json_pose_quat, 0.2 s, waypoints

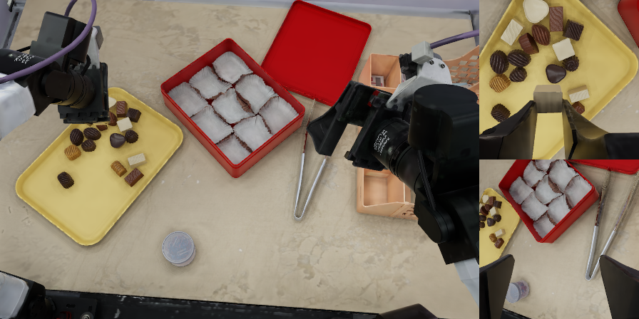R 282 -177 263, 76 34 -55, 8 -90 -43, 87. L 351 241 122, 43 4 -90, 12 -99 2, 27. Camera -3 -43 808, 38 2 -92, 7 -100 1
{"right": {"position": [0.282, -0.177, 0.263], "rotation": [0.218, -0.880, 0.058, -0.418], "gripper": 0.087}, "left": {"position": [0.351, 0.241, 0.122], "rotation": [0.005, -0.973, -0.060, -0.222], "gripper": 0.027}}

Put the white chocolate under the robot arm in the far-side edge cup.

{"left": {"position": [0.392, 0.189, 0.126], "rotation": [-0.001, -0.968, 0.063, -0.245], "gripper": 0.003}}
